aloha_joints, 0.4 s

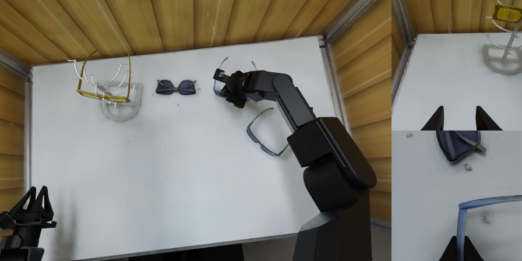R joints -45 34 53 -53 -39 50 35, 517 -221 72, 21 48 -85, 90 -44 -3, 6. L joints -37 -15 21 125 24 -10 -22, 260 320 198, 94 -4 -34, -4 -100 0, 27. Camera 268 -98 833, 17 -2 -99, -11 -99 0
[-0.654, -0.261, 0.363, 2.179, 0.427, -0.178, -0.376, 0.27, -0.783, 0.599, 0.932, -0.926, -0.688, 0.868, 0.619, 0.06]

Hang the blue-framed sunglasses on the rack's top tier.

[-0.654, -0.261, 0.363, 2.179, 0.427, -0.178, -0.376, 0.27, -0.800, 0.609, 0.895, -1.181, -0.891, 0.753, 0.897, 0.00]
